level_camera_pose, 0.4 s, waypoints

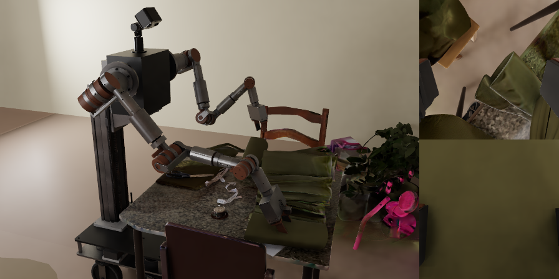R 286 838 1337, 47 87 -16, -35 2 -94, 72. L 297 746 2224, 26 96 -8, 33 -17 -93, 72. Camera 900, 0 34 94, 100 0 0
R572709584547587484465502406072 L574687806526596492533483407072

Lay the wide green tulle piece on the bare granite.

R571713584547587483464501407032
